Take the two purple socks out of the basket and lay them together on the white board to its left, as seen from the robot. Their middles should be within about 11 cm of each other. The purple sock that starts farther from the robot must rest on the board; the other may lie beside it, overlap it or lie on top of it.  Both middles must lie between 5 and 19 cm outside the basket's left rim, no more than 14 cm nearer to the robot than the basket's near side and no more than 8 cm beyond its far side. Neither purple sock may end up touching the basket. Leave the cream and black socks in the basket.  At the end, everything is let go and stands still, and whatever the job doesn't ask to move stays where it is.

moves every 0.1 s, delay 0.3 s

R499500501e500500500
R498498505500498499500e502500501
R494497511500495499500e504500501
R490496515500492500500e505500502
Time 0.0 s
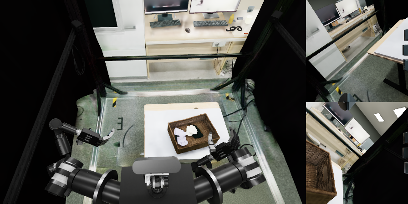C555 R613796383496538593400500496114e613794295 L385796393496538593600499504114e355779326

R486494520500490500500e506500503
R481493524500488499500e507500504
R476491526500486498500e507499504
R472490527500484498500e508499504
R467489528500482497500e510499505
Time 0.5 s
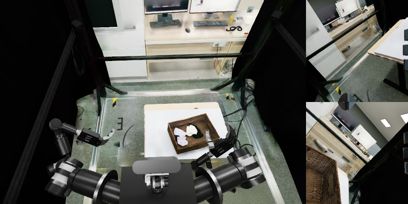C555 R607794390483538591402499483114e614794296 L385796393496538593600499504114e355779326

R462488528499481496500e510499506
R457488526499479495500e511499506
R453488523499478493500e511498506
R449490519498478492500e511498507
R446492515497478491500e512498508
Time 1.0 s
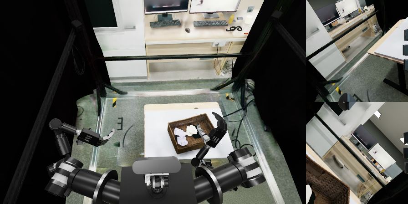C555 R588789404456539581413502452114e618794299 L385796393496538593600499504114e355779326

R446494510497478489500e512498508
R446498505497478487500e512497508
R447503501496479486500e512497508
R449508497496480484500e512497508
R454513493495481483500e513496508
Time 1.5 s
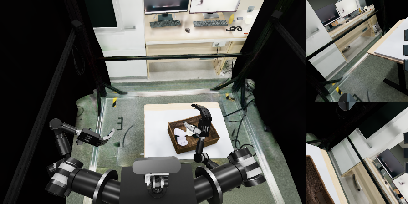C555 R556784411433553552444511418114e624792303 L385796393496538593600499504114e355779326

R460519490495483482500e514496508
R466524488495484480500e513496508
R473528488494486479500e513495507
R482533487494488478500e513495506
R490535488494490478500e513495506
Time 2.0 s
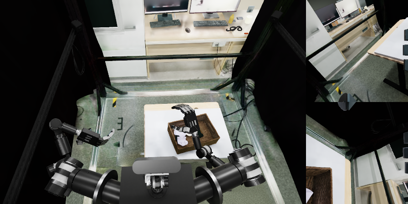C555 R534790407437573526477515404114e629791307 L385796393496538593600499504114e355779326

R498537490495492478500e512495507
R505536492495494478500e512495507
R513535495495496478500e512495506
R519533496495498479500e511495505
R524532498496499479500e511495505
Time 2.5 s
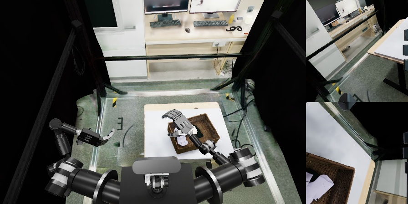C555 R526809400470595506503507400114e635788311 L385796393496538593600499504114e355779326

R527528499496500481500e510495505
R530524501496502483500e509495503
R531520502497503484500e509495504
R534518505499503484500e509495504
R531514504498503486500e507496503
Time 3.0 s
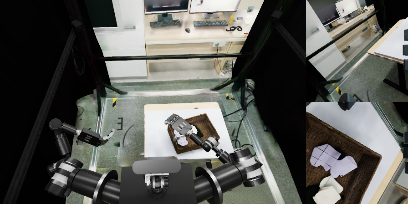C555 R537824399504600497505497400114e640786314 L385796393496538593600499504114e355779326

R528511503498503488500e506497503
R524508503499503491500e506497502
R521506502499503492500e505497501
R516504502500502494500e504498501
R510502502500501497500e503498500
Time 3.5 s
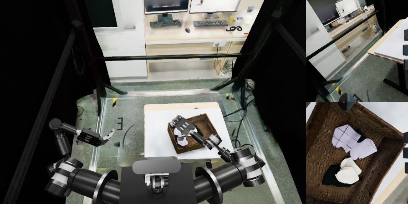C555 R551831401526596493498493400114e642784315 L385796393496538593600499504114e355779326

R506501501e502499500
R503501501
R502501500
R503501500
R503501500
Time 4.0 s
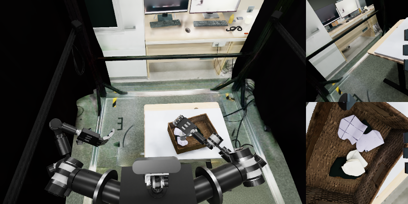C555 R555832402531595493496494400114e643784316 L385796393496538593600499504114e355779326

hold
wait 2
R502505503503500499466
R503510506506499498466
R503513506507499498507
R502512507507499499500
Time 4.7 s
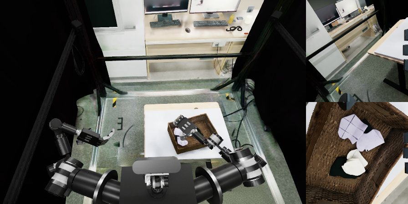C555 R556832402531595495496496400074e643784315 L385796393496538593600499504114e355779326

R502508504504500499500
R502508504504500499466
R502510506505499499466
R504513506506499498506
R503512507507499499500
